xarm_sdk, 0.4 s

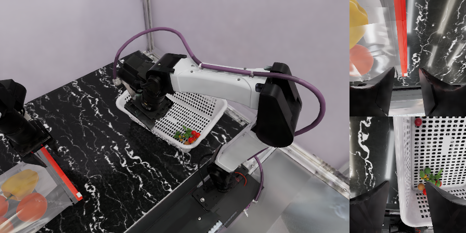R 253 -243 144, 43 -4 -90, 20 -97 14, 56. L 365 66 116, 3 -9 -100, 8 -99 9, 40. Camera -126 2 698, 48 -42 -77, -66 -75 0
right.set_servo_cartesian([253.4, -243.2, 144.1, 171.4, -23.9, 15.2])
right.set_gripper_position(539)
left.set_servo_cartesian([365.4, 66.1, 115.9, 174.7, -1.1, 4.5])
left.set_gripper_position(388)

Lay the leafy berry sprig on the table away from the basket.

right.set_servo_cartesian([201.2, -282.0, 155.8, 185.2, -16.0, 18.2])
right.set_gripper_position(695)
left.set_servo_cartesian([338.9, 58.3, 143.7, 165.5, -0.1, 5.3])
left.set_gripper_position(390)
